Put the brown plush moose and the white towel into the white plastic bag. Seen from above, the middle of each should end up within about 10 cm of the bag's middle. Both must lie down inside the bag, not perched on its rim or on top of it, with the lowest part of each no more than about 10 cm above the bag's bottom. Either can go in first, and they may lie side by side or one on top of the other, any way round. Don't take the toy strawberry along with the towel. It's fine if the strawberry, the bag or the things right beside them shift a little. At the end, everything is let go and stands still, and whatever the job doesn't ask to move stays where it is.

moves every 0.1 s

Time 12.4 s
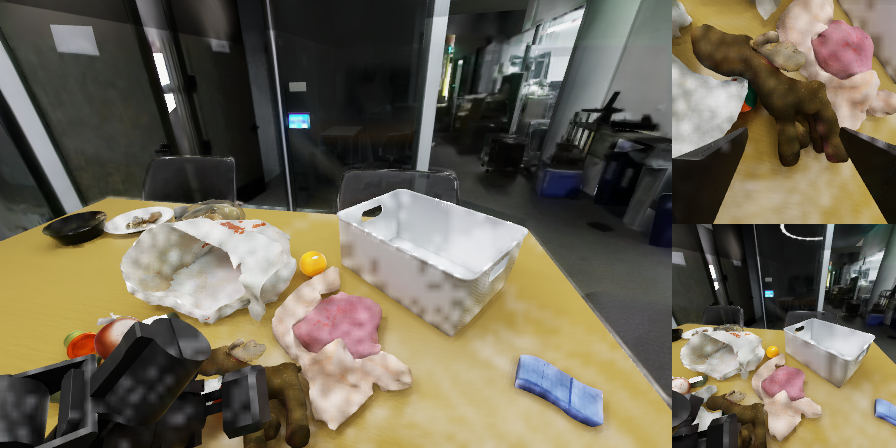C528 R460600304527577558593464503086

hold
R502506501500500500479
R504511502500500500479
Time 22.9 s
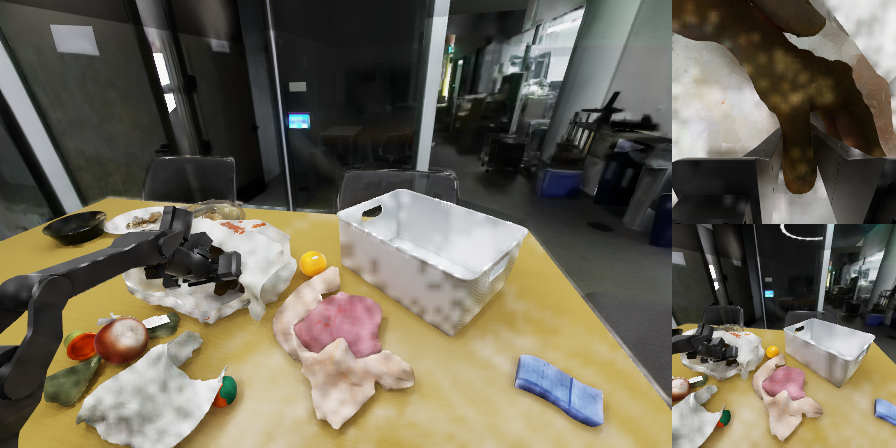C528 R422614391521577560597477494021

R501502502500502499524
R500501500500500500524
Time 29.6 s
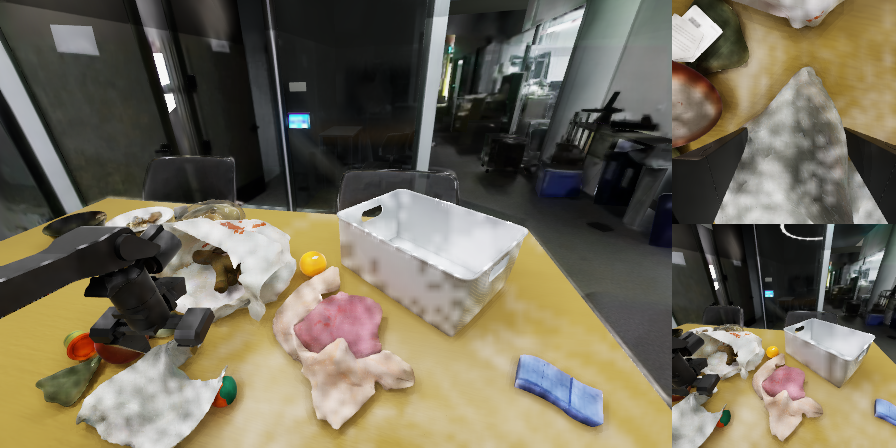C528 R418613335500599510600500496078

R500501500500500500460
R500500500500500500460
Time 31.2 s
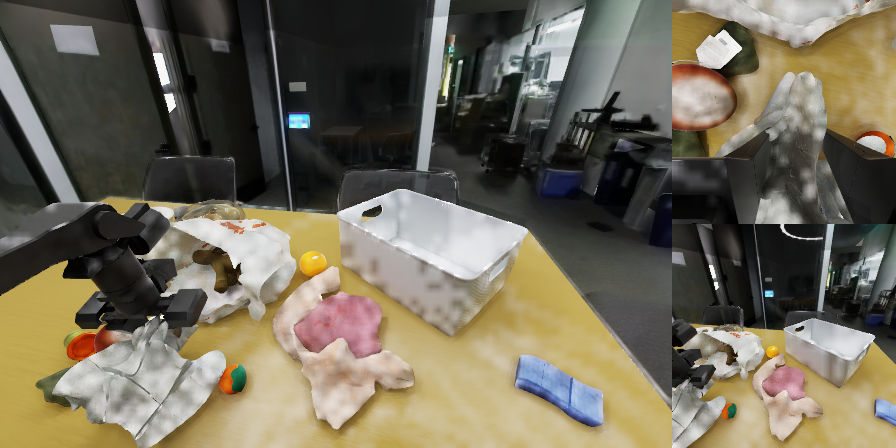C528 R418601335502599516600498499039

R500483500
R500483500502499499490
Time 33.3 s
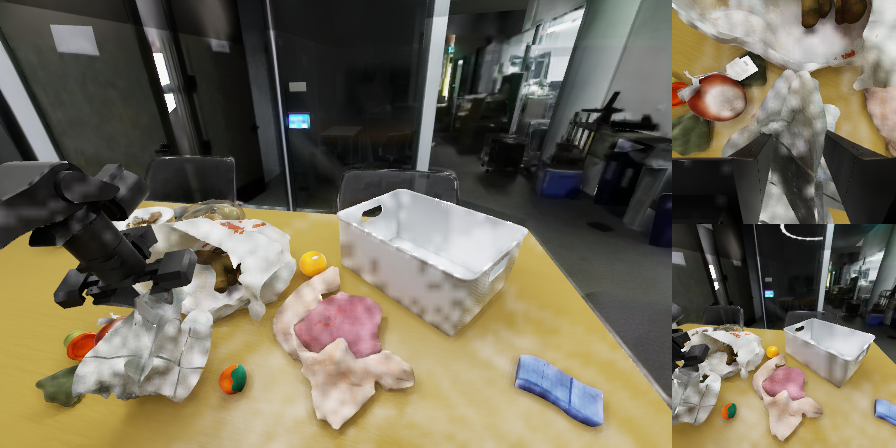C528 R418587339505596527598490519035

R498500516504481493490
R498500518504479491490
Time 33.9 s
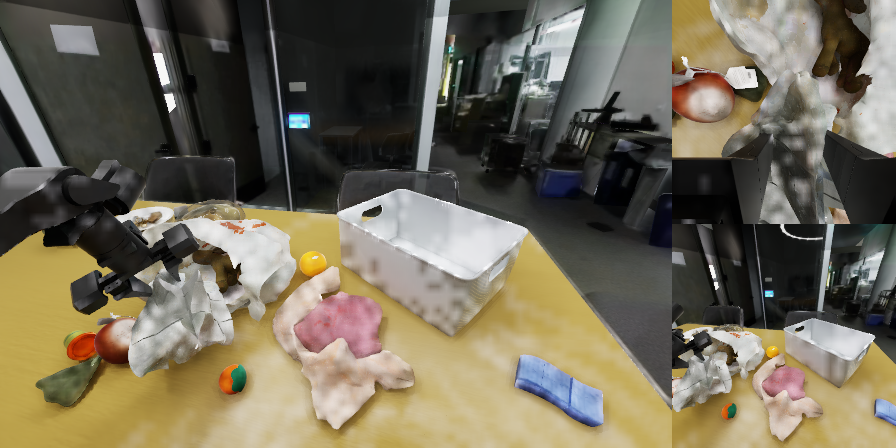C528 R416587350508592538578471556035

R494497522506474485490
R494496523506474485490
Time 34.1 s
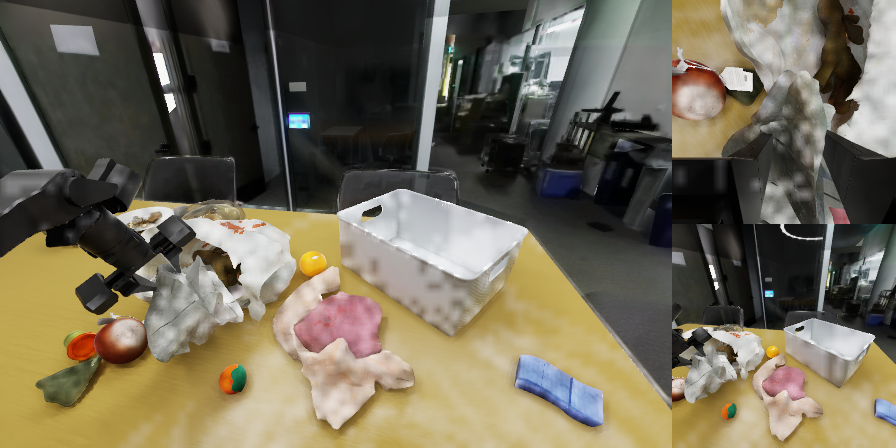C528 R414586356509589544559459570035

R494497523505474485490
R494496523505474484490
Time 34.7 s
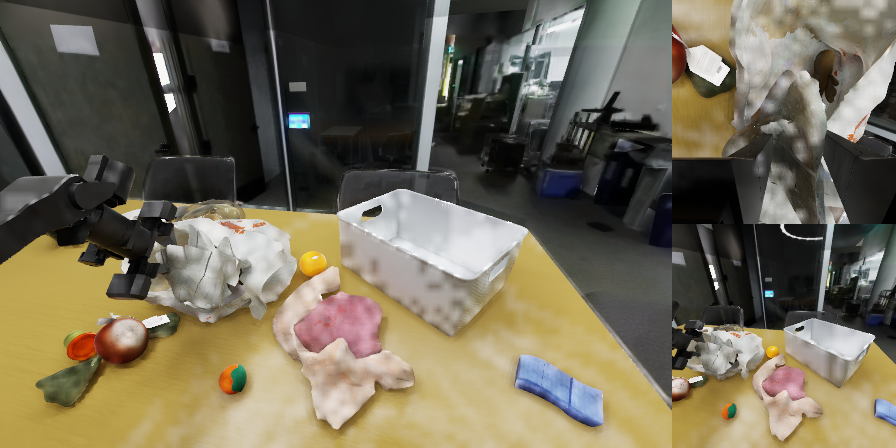C528 R410584368511581558501441581035

R493496517504481484490
R493496515504483485490
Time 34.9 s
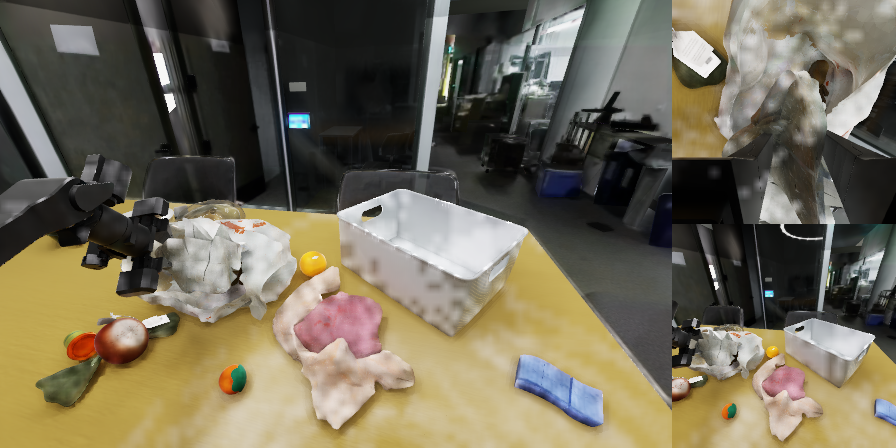C528 R409583372511578562484440579035

R494497514504484486490
R494496512503486488490
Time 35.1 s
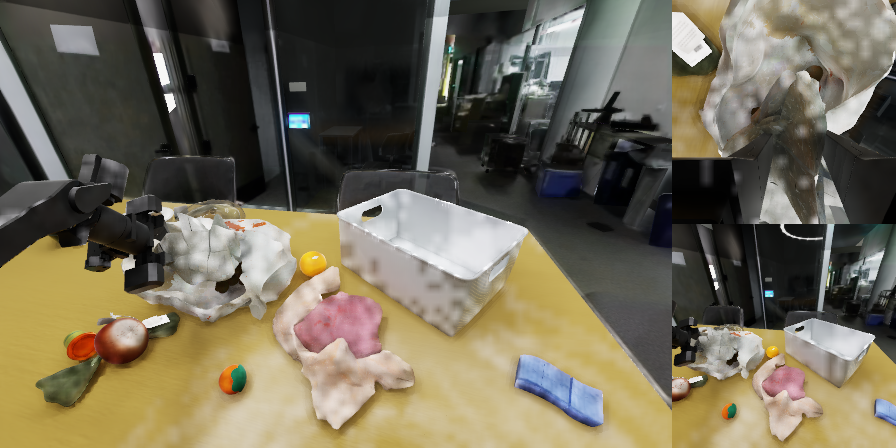C528 R407583374511575565470440574035

R495497510502489490490
R496497508502491491490
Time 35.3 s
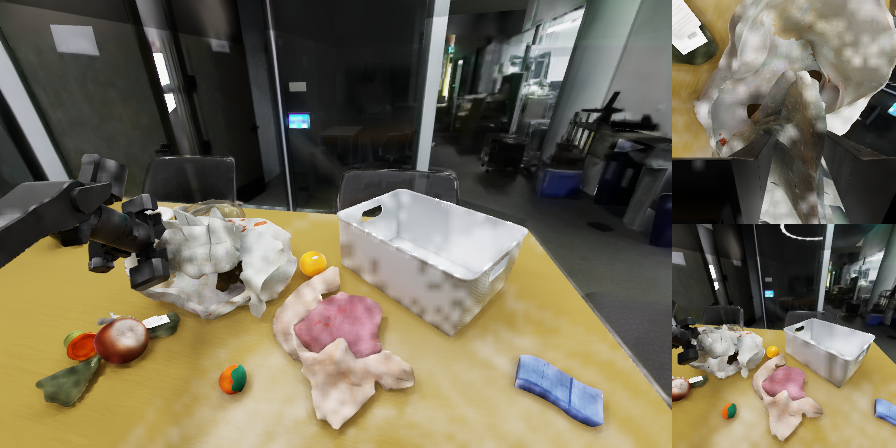C528 R407582376511574566461442571035

R497498506502494494490
R498499503501496496490
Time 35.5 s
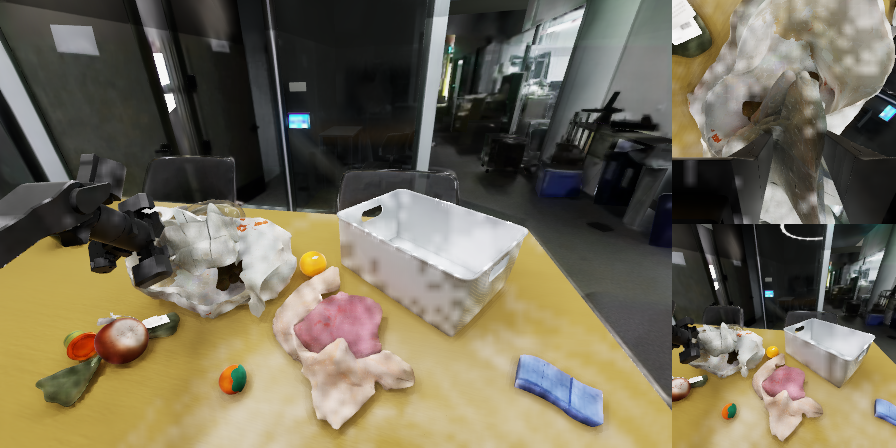C528 R406582377511573568456442569035

hold
hold
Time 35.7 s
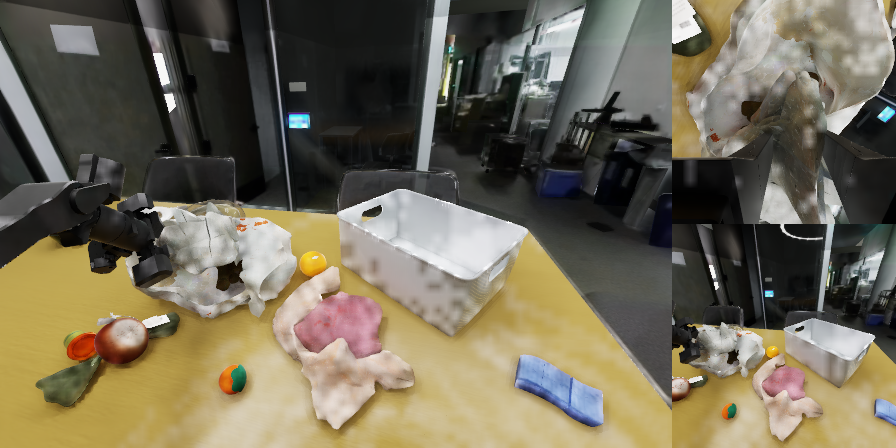C528 R406582377511572568455443569035

hold
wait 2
R499505504
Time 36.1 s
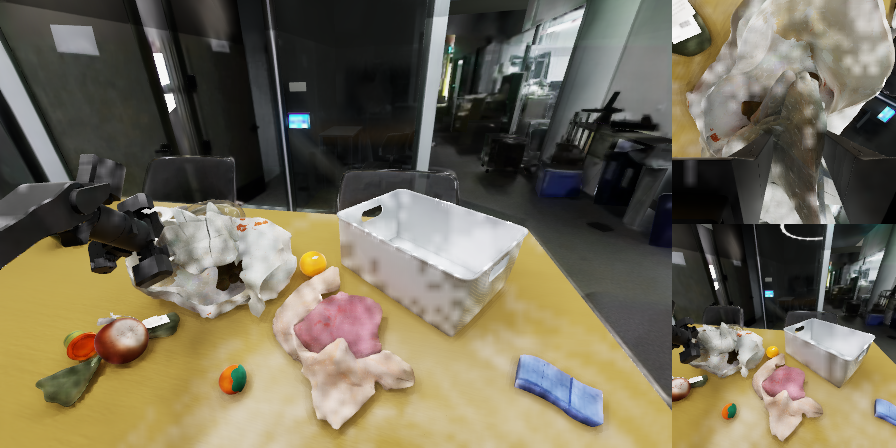C528 R406582377511572568455443568035

R499509508500501500490
R498511511
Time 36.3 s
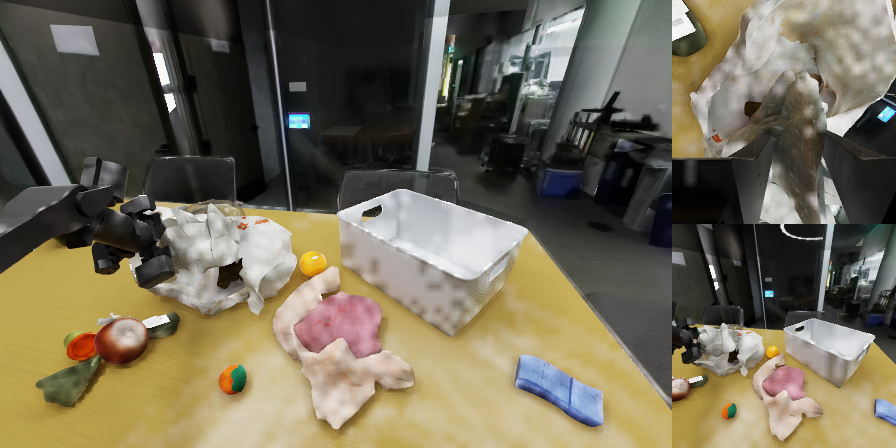C528 R406584379512572568455443569035

R498512510500502500490
R498509509
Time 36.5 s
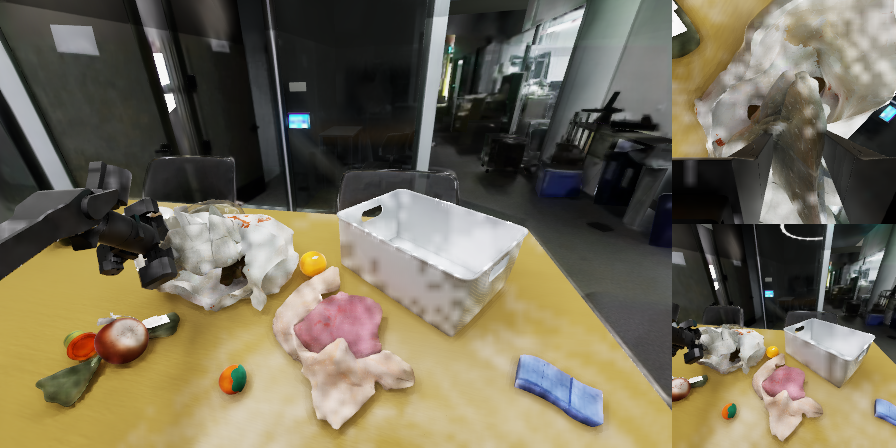C528 R405586381513572568456443569035

R499511506
R499513504
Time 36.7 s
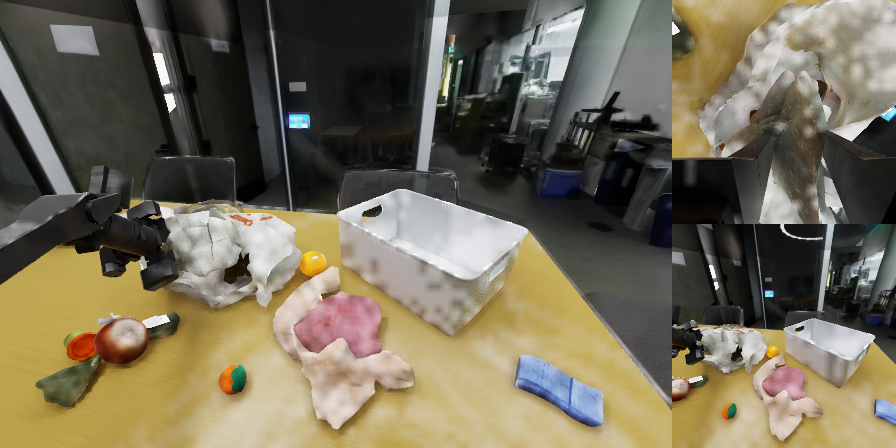C528 R405589382513572568456443569035

R499515503
R499515502
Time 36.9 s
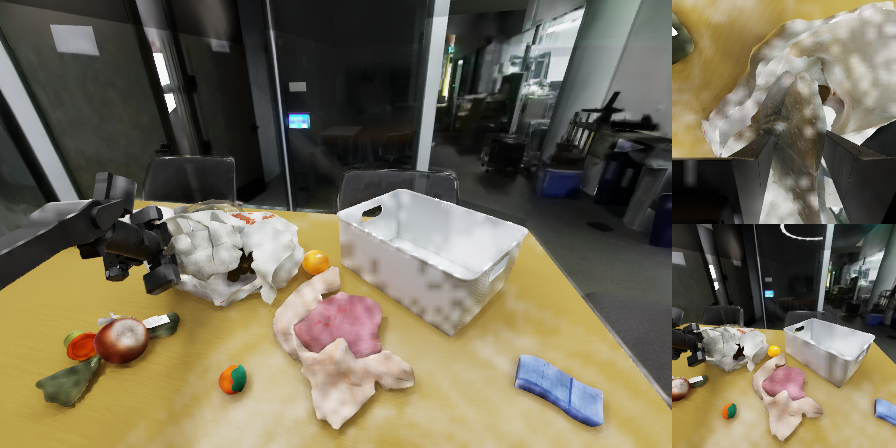C528 R405592383513572568456443569035

R500515502
R500513502
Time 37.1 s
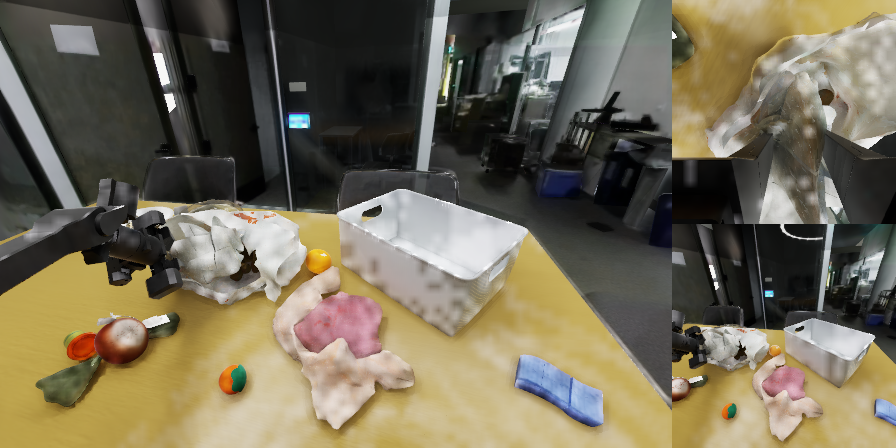C528 R405594383513572568456443569035

R500514502
R499515502
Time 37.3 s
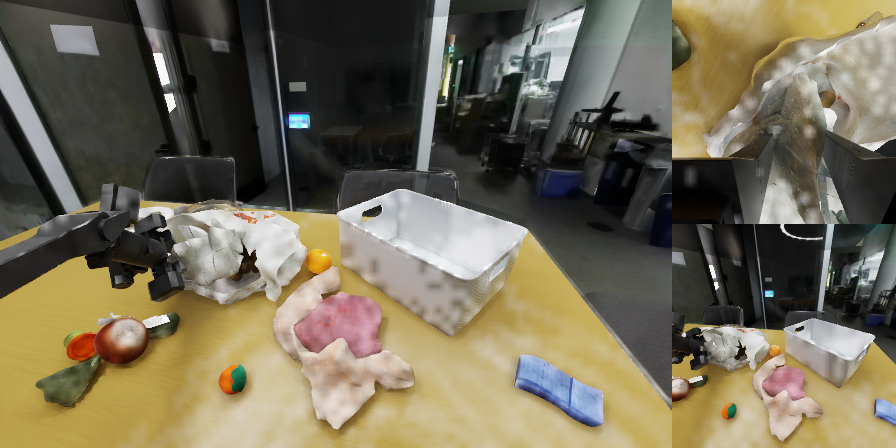C528 R405597384513572569456442569034

R500515502
R500516502
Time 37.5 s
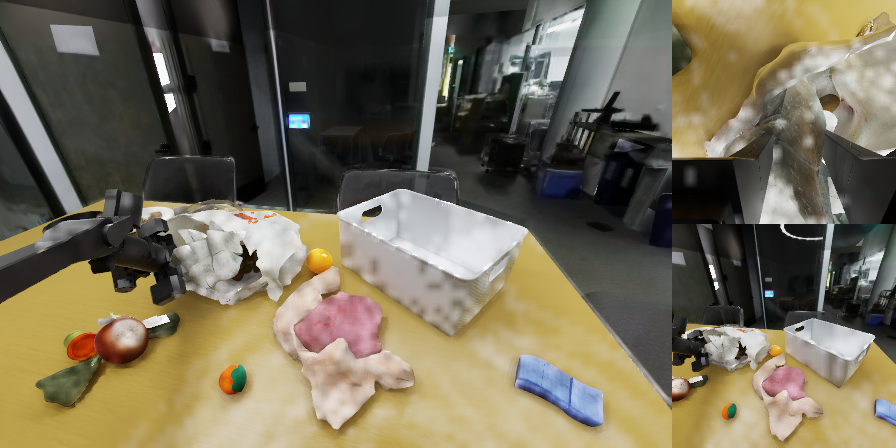C528 R405599384513572568456442569034

R500511502
R499510501
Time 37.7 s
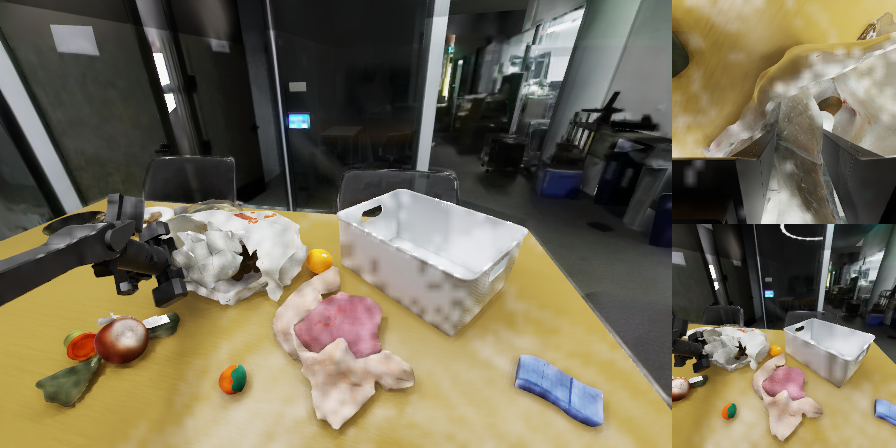C528 R405601385513571569456442569033

R500509501
R500508501
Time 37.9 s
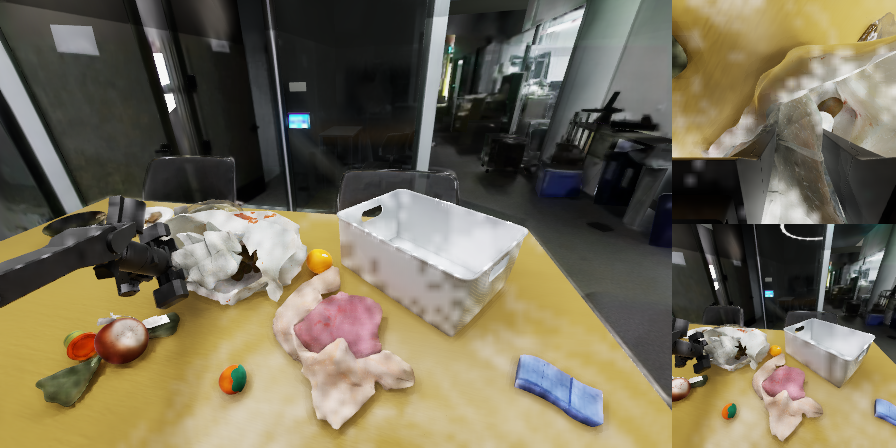C528 R405602385513571569456442568032

R500507500
R500505499499500500540
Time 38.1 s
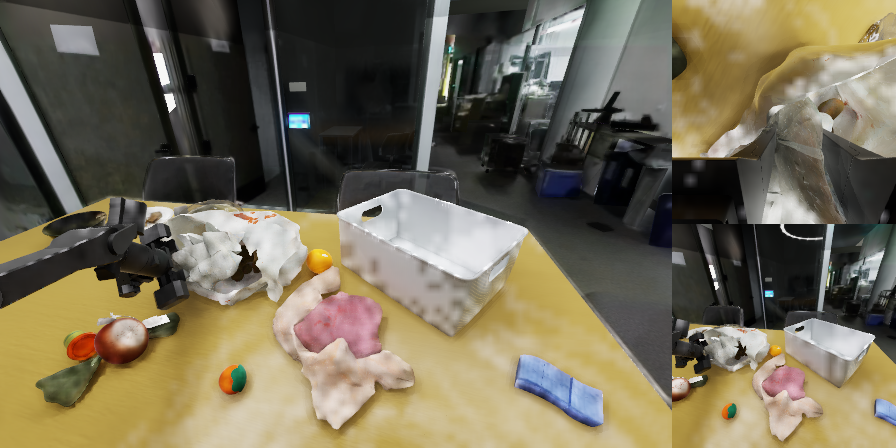C528 R405603385513571569456442568033

R500504499499500500540
R500503499499500500540
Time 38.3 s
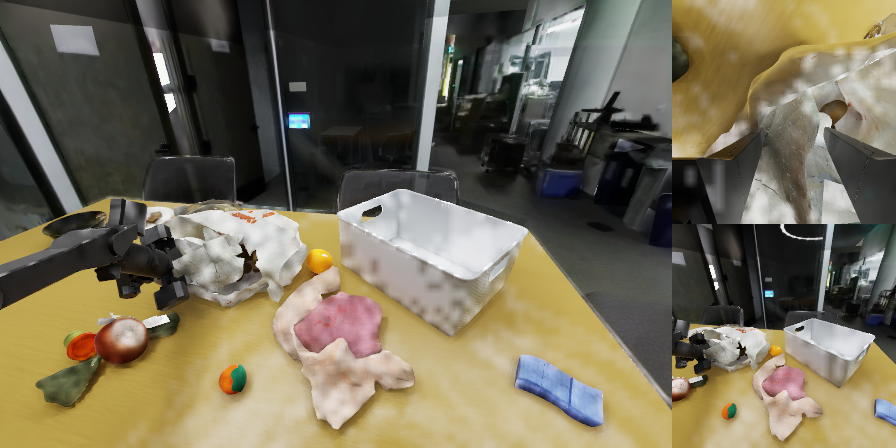C528 R404603385513571569456442568065

R500501500499500500523
R501502500499500500505
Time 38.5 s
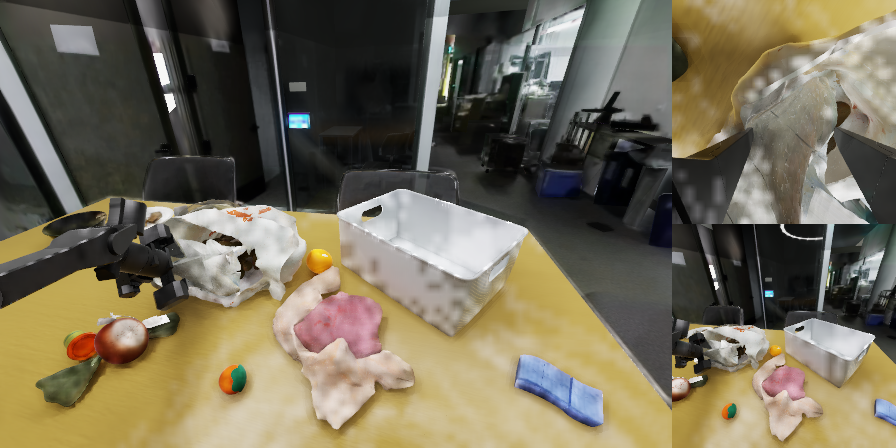C528 R404603385513572569456442569076

R501503500
R500503499
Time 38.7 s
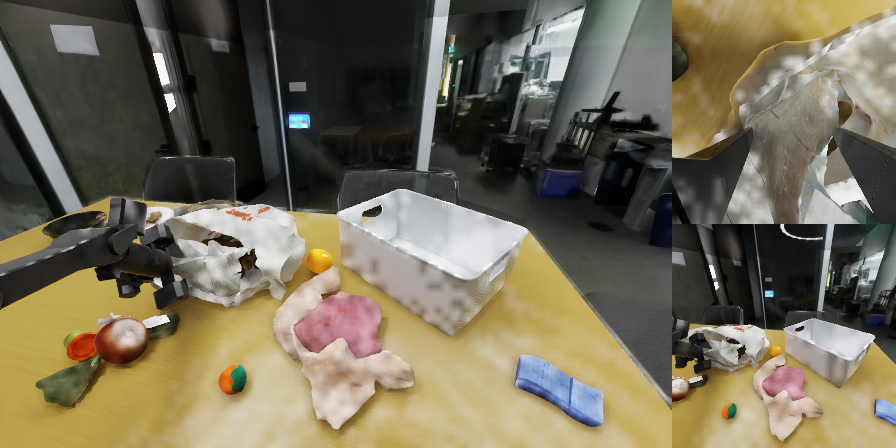C528 R405603385513572569456442569077

hold
R500497496
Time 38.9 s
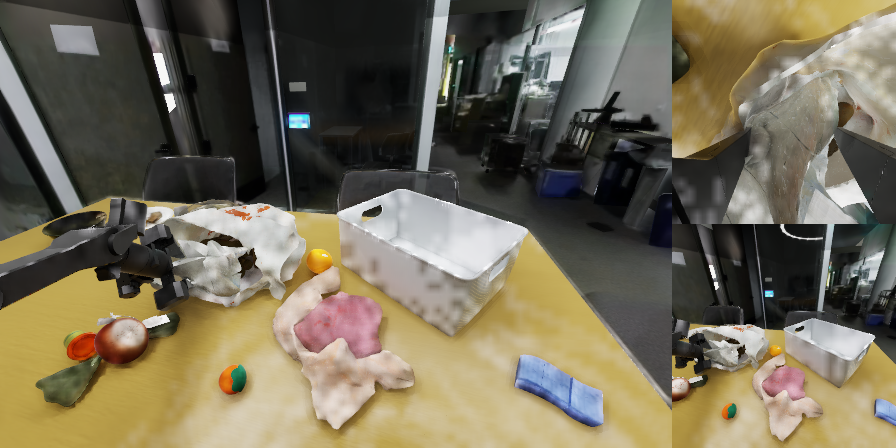C528 R405603385513572568456442569077

R499491493
R498488491
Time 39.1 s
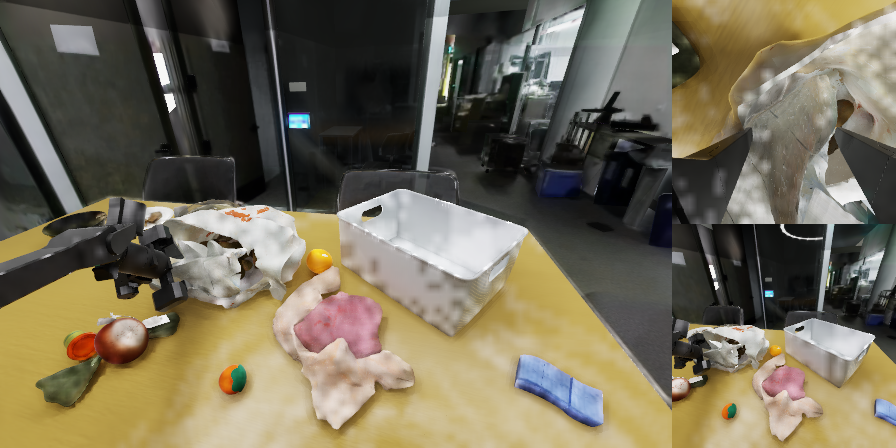C528 R405602383513573567456443570077

R498484492
R498484492
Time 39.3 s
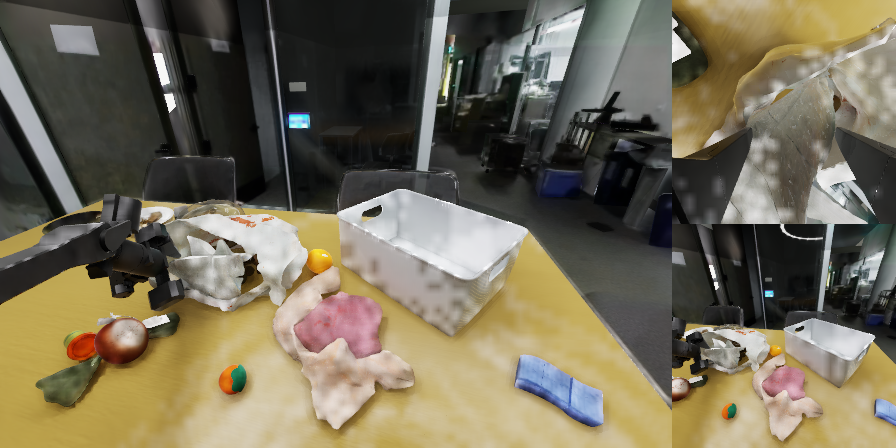C528 R404600381513573567456444570078

R498484492
R498484492
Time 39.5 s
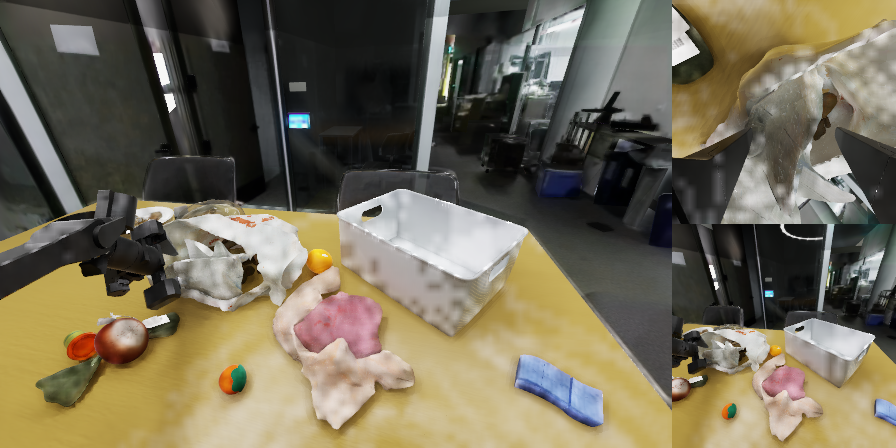C528 R404598380513573567456444570078

R498487494
R498487493
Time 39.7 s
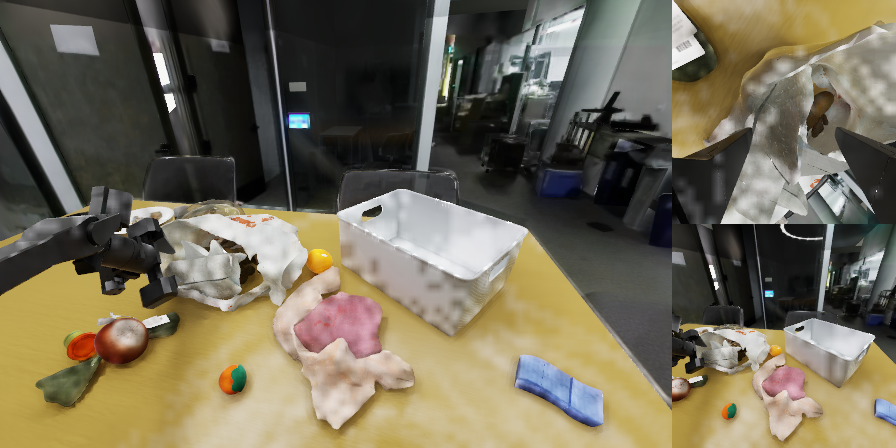C528 R404596378513573567456444570078

R497485492
R498484491
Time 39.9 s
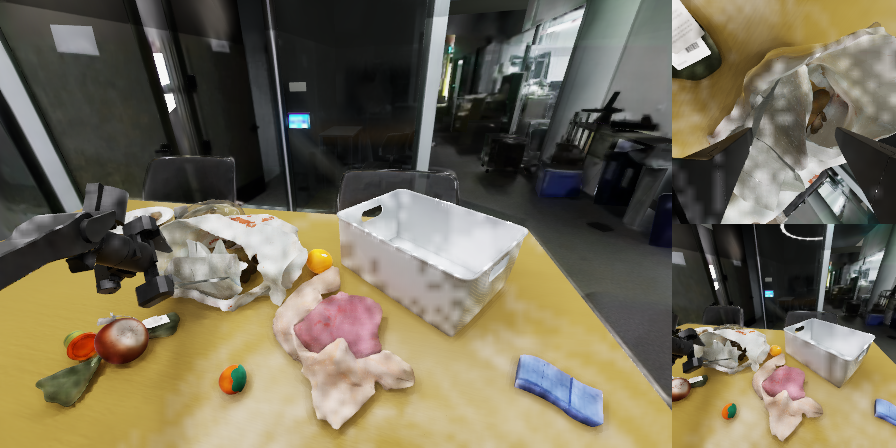C528 R404593377513573567456444570078

R498484491
R498485492
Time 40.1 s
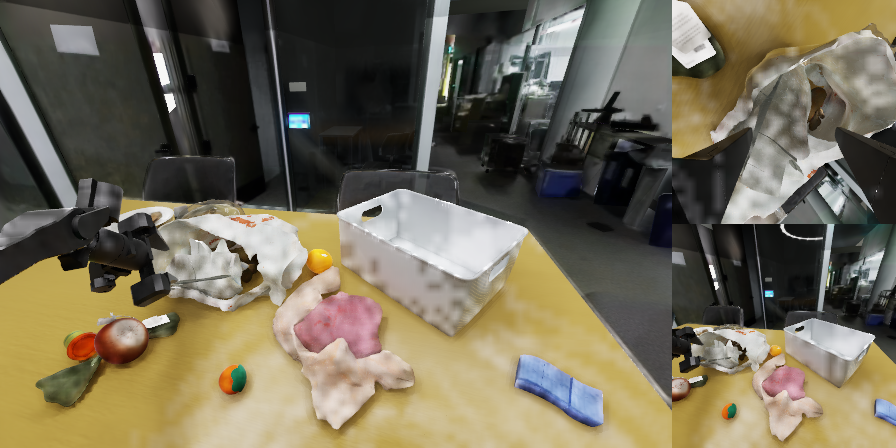C528 R403591375513573567456444570078

R498485491
R497485491
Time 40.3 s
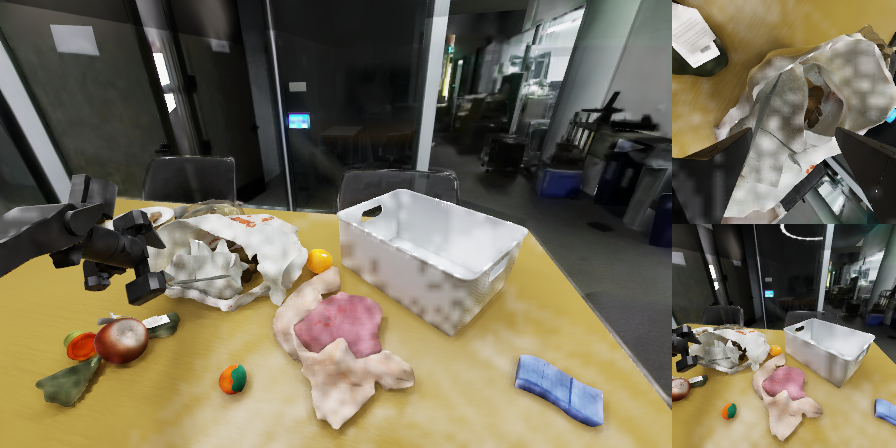C528 R403589373513573567456444570078

R497487493
R498487493
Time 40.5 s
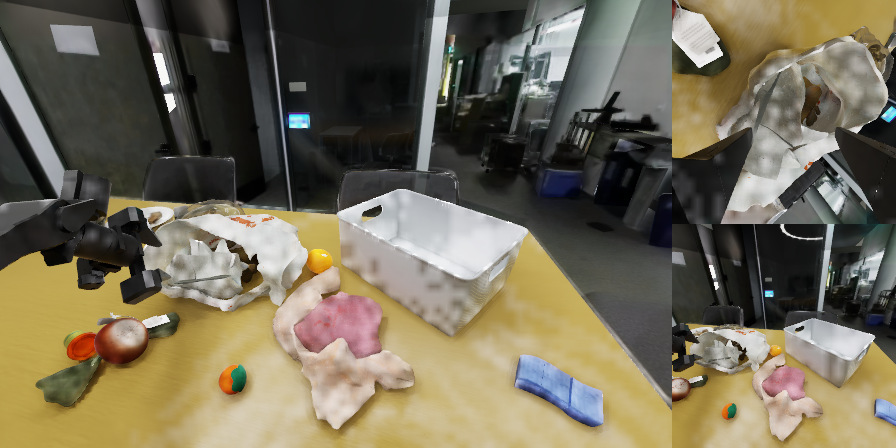C528 R403587372513573567456444570078

R499486492
R498485491
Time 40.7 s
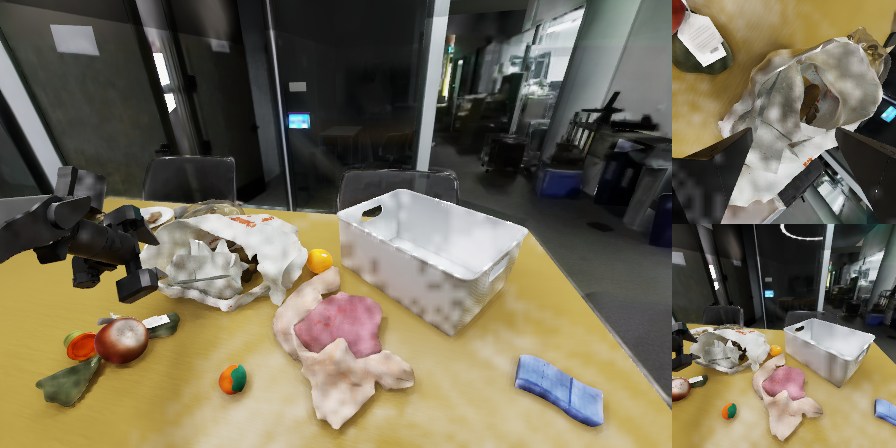C528 R402584370513573567456444570078

R497485491
R498484490
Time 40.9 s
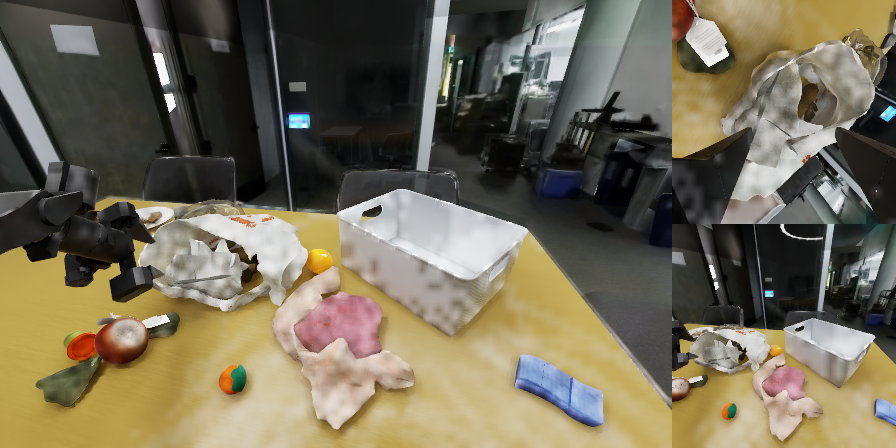C528 R402582368513573567456444570078

R498485490
R498485491
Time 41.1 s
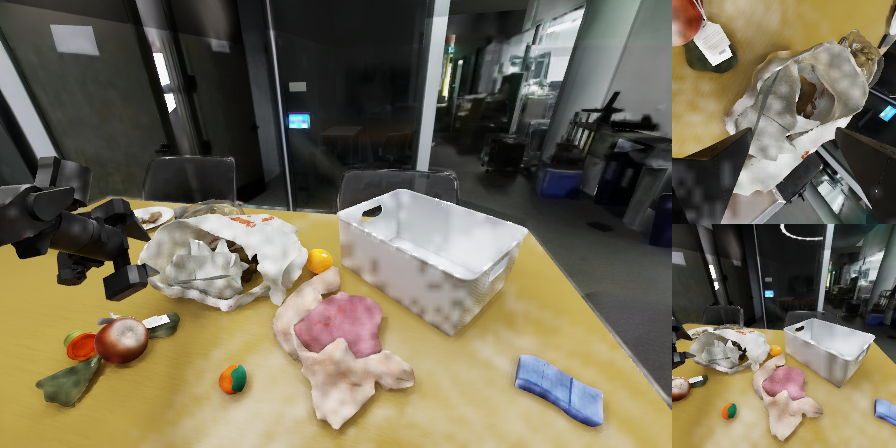C528 R402579366513573567456443570078

R499488493
R499492496
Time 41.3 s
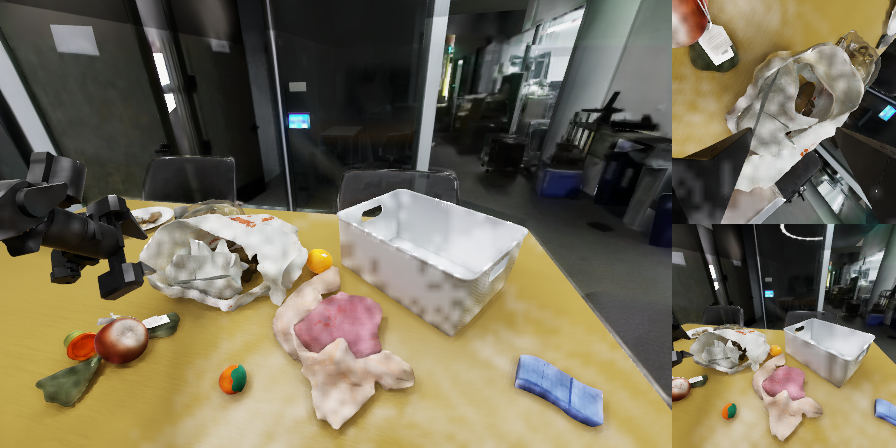C528 R401578365513573567456443570078

R499495499
R499497500
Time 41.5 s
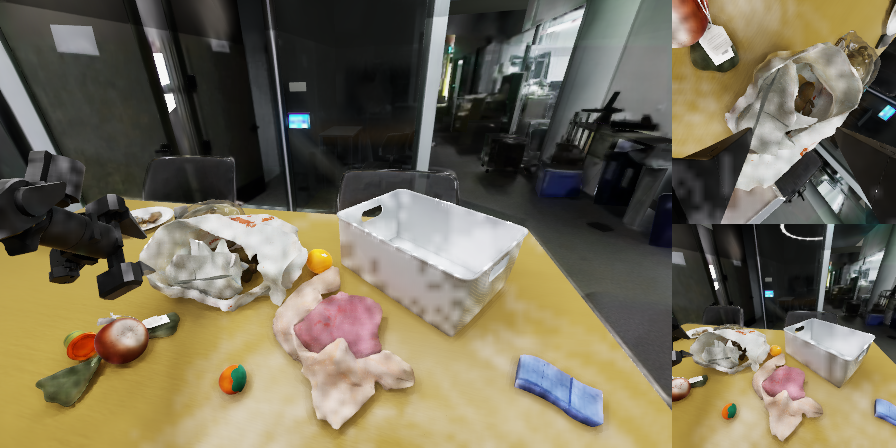C528 R401577365513573568456443569078

R499497500
R499497500
R500497500
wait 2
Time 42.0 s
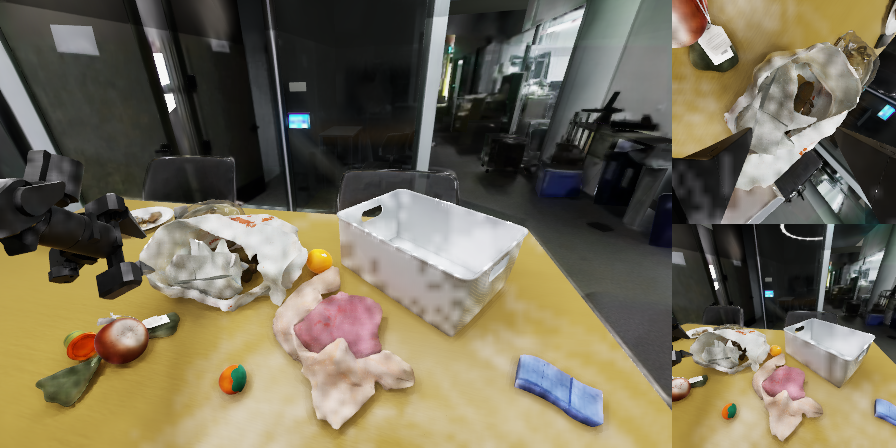C528 R401577365513572568456443569078

hold
hold
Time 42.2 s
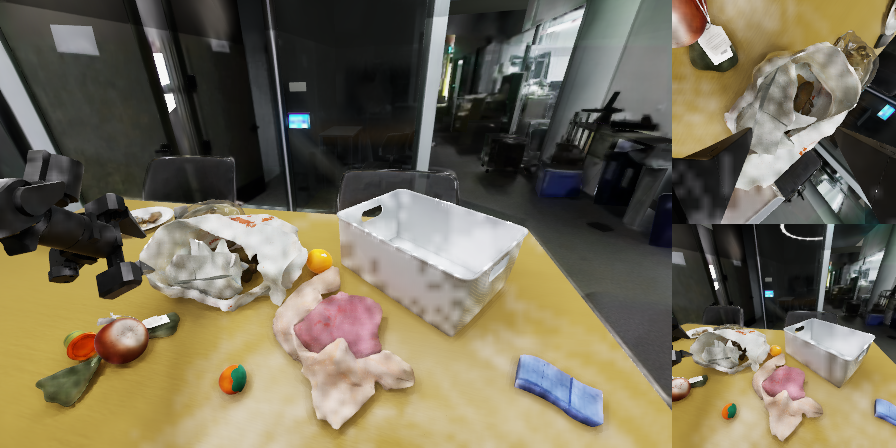C528 R401577365513572568456443569078

hold
hold
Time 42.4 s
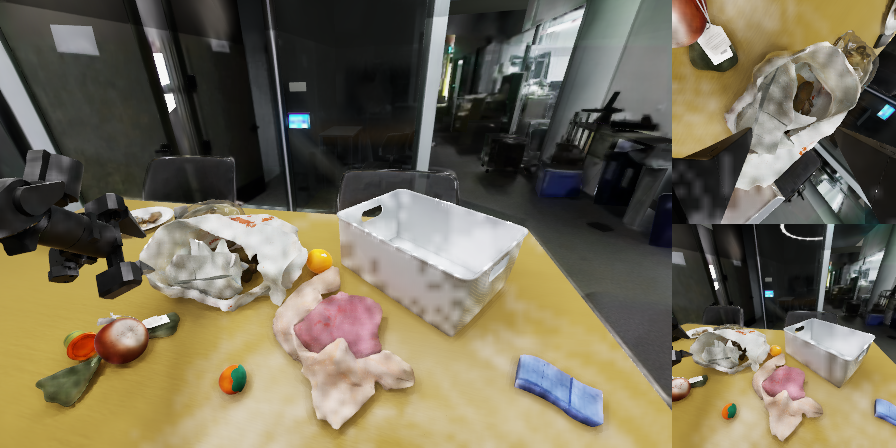C528 R401577365513572568456443569078

hold
hold
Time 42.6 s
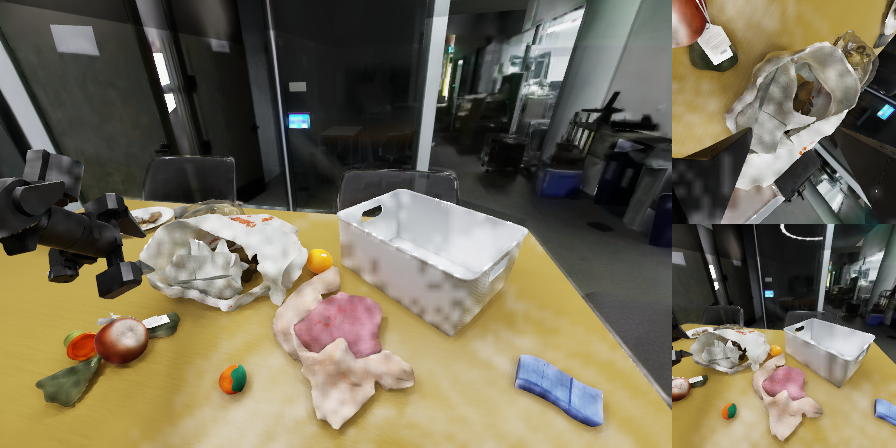C528 R401577365513572568456443569078

hold
hold
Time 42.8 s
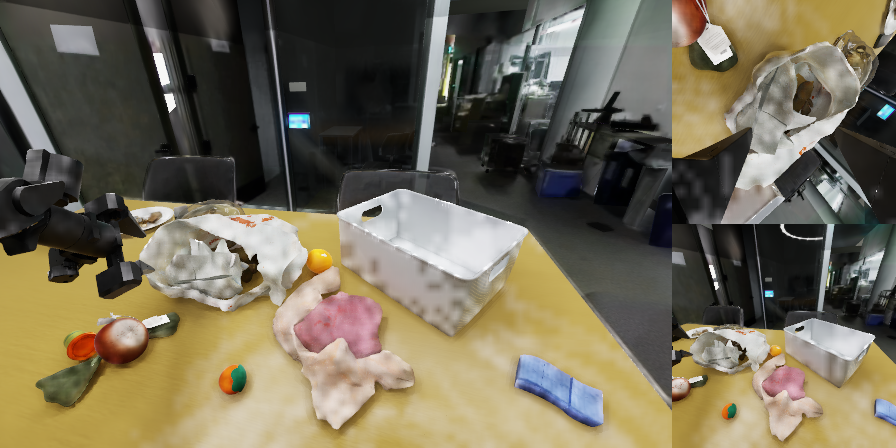C528 R401577365513572568456443569078

hold
hold
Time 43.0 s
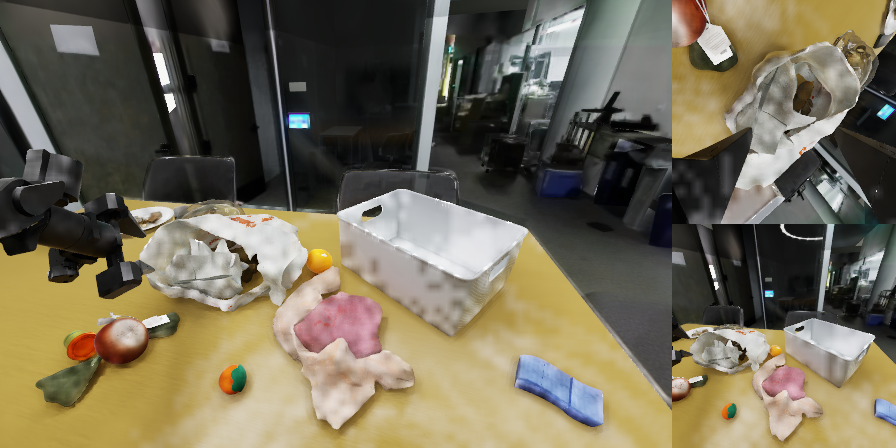C528 R401577365513572568456443569078

done
